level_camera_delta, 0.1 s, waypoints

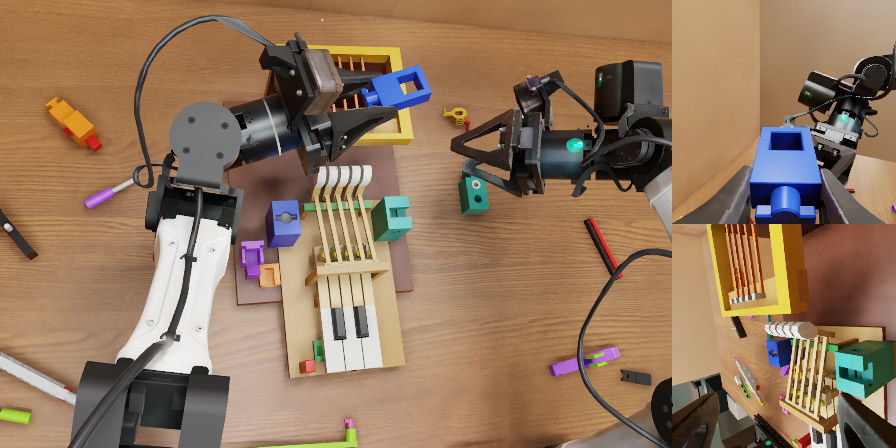R 314 629 290, -80 58 15, 58 81 -5, 66. L 161 513 291, 93 -16 34, 33 -8 -94, 35. Camera 860, 22 93 28, 97 -23 0

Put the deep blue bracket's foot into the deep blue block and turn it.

R472425497494494524501 L513506484490513498465
